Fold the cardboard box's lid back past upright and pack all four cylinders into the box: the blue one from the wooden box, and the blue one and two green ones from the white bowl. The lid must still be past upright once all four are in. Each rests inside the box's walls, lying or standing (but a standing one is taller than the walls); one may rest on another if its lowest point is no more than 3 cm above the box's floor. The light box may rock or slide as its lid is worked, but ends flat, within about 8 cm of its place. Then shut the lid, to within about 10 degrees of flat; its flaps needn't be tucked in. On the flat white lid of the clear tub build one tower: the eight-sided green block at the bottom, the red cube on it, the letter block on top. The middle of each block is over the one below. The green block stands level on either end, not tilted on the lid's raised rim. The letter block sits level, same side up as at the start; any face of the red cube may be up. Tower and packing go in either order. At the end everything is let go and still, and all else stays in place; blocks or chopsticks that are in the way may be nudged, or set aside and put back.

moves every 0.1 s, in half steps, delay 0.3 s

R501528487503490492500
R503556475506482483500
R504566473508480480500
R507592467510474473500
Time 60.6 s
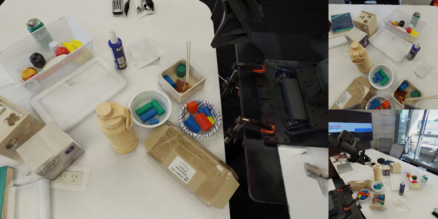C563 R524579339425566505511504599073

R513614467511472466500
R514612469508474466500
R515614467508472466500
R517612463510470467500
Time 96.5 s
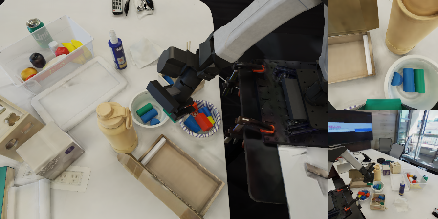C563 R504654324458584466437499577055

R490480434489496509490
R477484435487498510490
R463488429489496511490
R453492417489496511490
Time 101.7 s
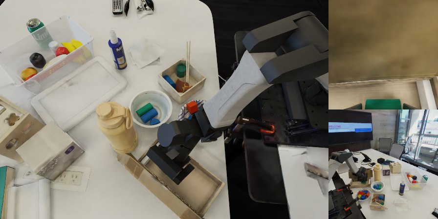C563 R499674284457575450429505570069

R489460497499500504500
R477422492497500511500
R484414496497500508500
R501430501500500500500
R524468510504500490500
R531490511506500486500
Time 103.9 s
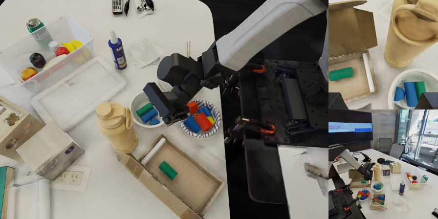C563 R498651319447578467445498583037

R502550544510504487500
R497546545508504489500
R499544544508504489500
R503544537508504489500
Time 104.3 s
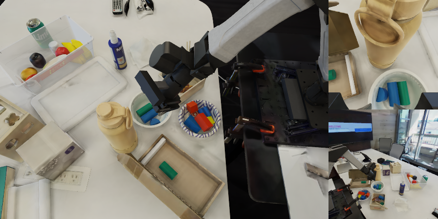C563 R491650328444578472449494586037

R506544531508504489500
R509546528507502487500
R509546531507502487500
R507546533506504489500
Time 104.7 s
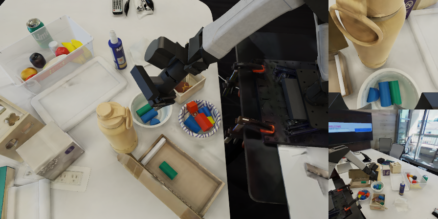C563 R488651333443578474450493587037

R510546530506504489500
R514544523506502489500
R517544517506500489500
R517544514506500489500
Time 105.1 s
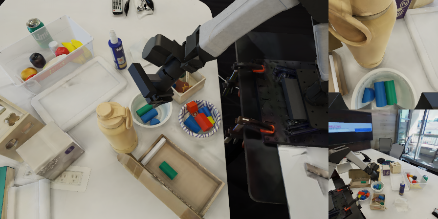C563 R486651336443578475452492587037

R517544514506500489500
R517544514504502487500
R517538511504502490500
R510522510503502494500
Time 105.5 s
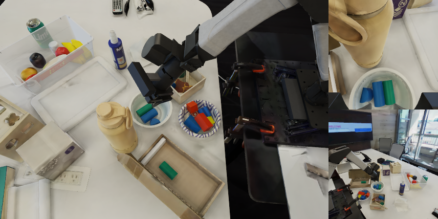C563 R486651336443579476452492587037

R503506506
hold
hold
hold
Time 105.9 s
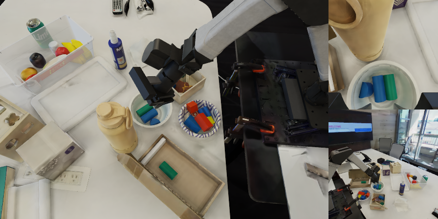C563 R488657338447582478452492587037

hold
R501474499496514493500
R501448499491528486500
R493420499487542487500
R477396500489550494500
R473380499489554497500
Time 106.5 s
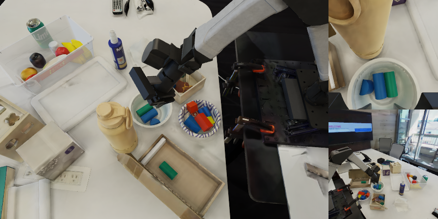C563 R490657338451584479454495588037

R469374500487554499500
R465386504487556499536
R463404511487556496536
R459428521487556496521
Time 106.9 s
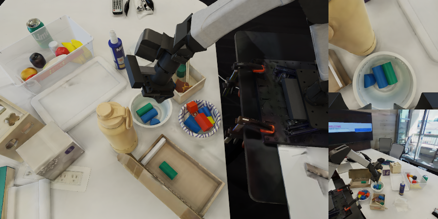C563 R493651340458589484472504596037

R455456534487556493500
R459496547486558486500
R466526551483558480500
R469536537484556482500
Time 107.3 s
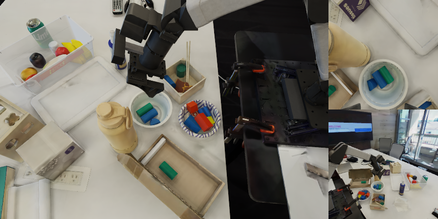C563 R487634342459591490499510599074

R470532521486554483500
R479530499484554485500
R483534483486554486500
R498542465484556485500
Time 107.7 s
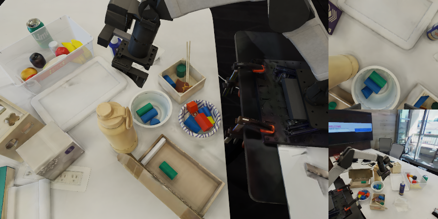C563 R483637350467594494525515596073

R507550453486558483500
R514550446486554483500
R518550439487548482500
R522552441487540482500
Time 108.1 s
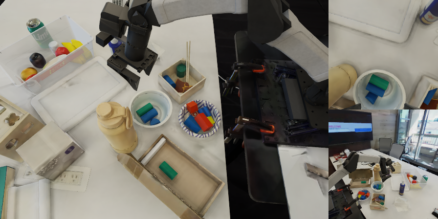C563 R482644350475597496552517584073

R521546456490530484500
R521544465491526486500
R520540469493522487500
R518538467493520487500
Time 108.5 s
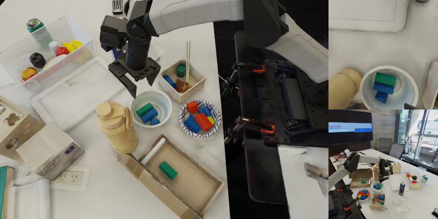C563 R484648343479598496569518570073

R517538466494516489500
R520538466494516489500
R520536466494514489500
R520536469494514489500
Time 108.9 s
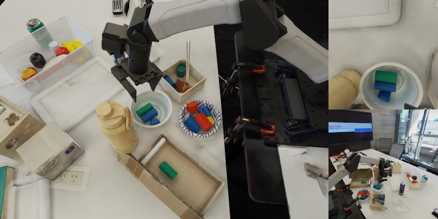C563 R485651341482598495577517562073

R517532472494512489500
R517530474496510490500
R517526477497506492500
R515520479496504493500
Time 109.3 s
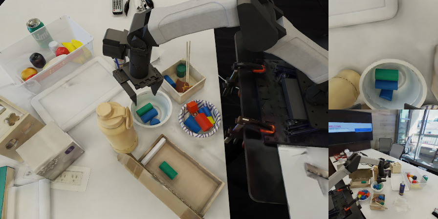C563 R486653339484599495581516557073

R515518479496502493500
R514518480497502494500
R515518482499502493500
R513516484497502494500
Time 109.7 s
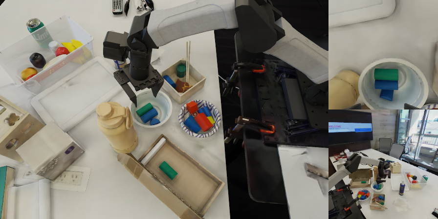C563 R486654338485599495582515555073

R506508489
R504506496
R503504500
hold
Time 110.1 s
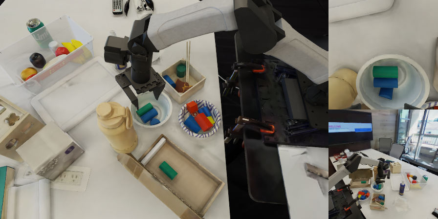C563 R488656336487599494583514554073

hold
hold
hold
R499530499
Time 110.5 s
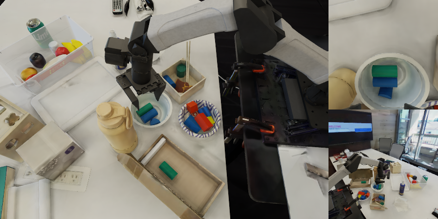C563 R488656336488599494583513554073

R497554497499498499500
R504552496
R508550494497498494500
R497536494
R493528496
R499526493497498500500
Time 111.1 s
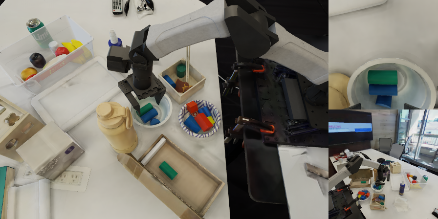C563 R489665336490599494584512554073

R501522493
R500518494
R496512496
R494510494497498503500
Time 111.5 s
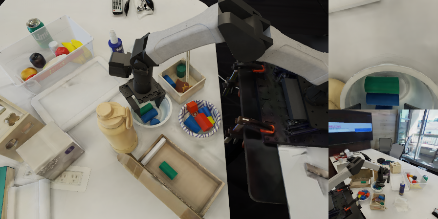C563 R489670336490599493583512554073

R497510494
R500512494
R501510496
R501506496
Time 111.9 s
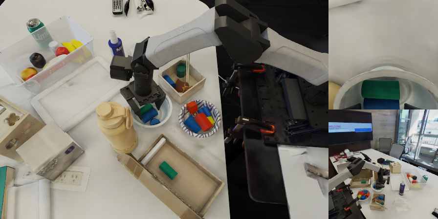C563 R489673335490599492583513554073

R503504497
R501502496499498499500
hold
R499496499
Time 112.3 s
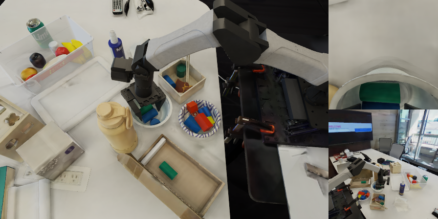C563 R489675335490599492583513554073

R496492499
R493488499
R490488499
R489490500
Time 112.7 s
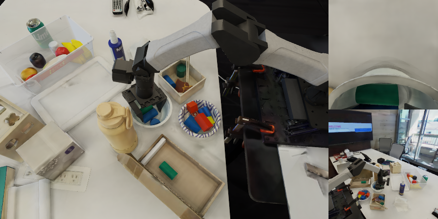C563 R490677335491599492584512554073

R489490500
R492494500
R496496499
R497496500
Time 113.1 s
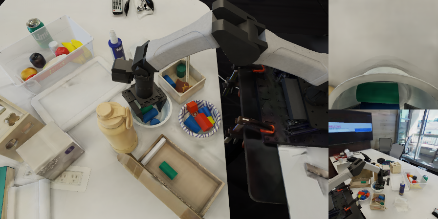C563 R490676335491599491584512554073

hold
hold
R500500500500498500473
R500500500500498500473
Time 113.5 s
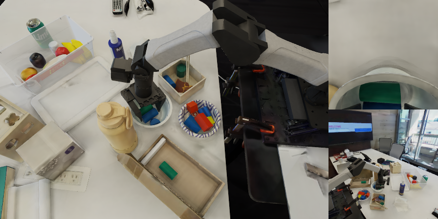C563 R489675335491599491583513554073

R499500499500500500487
R500500500500500500488
R500500500500500500489
R500500500500500500489
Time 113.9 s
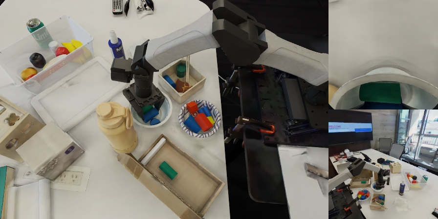C563 R489675335491599491583513554058

R487460501501500507490
R473420502501500513490
R475392503500500514490
R472366503501500516490
R465346504501500521490
R466340503502502524490
R472360503503486525490
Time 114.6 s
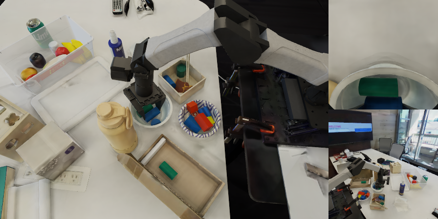C563 R490671334492599491583511554058

R483382500503472525490
R504410496504458521490
R521430490506452520490
R538446484504448518490
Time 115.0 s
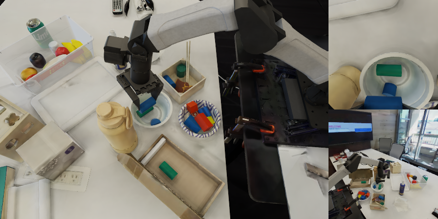C563 R487654335485598491580518557058

R548454483504448518490
R558458481504448518490
R559460480504448518490
R559460480504446518490
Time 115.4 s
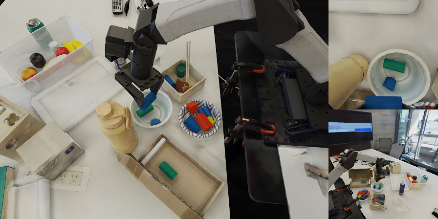C563 R489647334479597489564523574058

R558462479506446520490
R556464477504446521490
R554466474504448521490
R548470472504448521490
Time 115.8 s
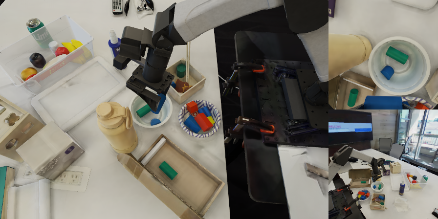C563 R497645331476596484541525588058

R542474469503448520490
R538480465503448520490
R534482463503448520490
R530486459504448521490
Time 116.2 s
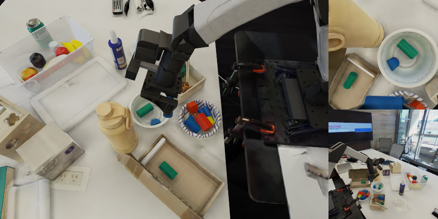C563 R503643327473594479518526595058

R525486457504448521490
R521488453504448521490
R517492452503450520490
R511498449503450520490
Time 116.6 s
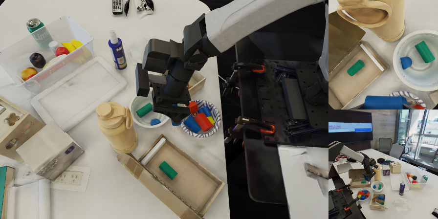C563 R507643319472592472486525596058

R510504448503450517490
R507510450503450517490
R507516453503450517490
R510528459504450516490
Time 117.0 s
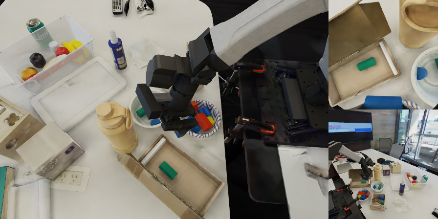C563 R507644311473590467463522590058

R514542463504450513490
R518560467504460507490
R520572469504470501490
R521584479503482497490
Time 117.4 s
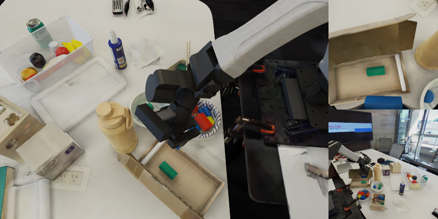C563 R504644300472587460436514575058

R521590484501490493490
R521588496500496492490
R521580501500500492490
R520564503500500494490
